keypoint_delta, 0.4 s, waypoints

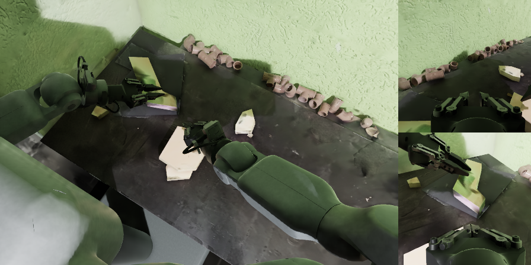R -48 789 378, -45 64 62, 81 0 59, 0. L -123 743 472, 84 44 33, 36 1 -93, 22. Camera 872, 0 91 41, 100 0 0

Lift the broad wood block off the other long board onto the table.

R567490416502514486501514488 L498531425494512473518513434
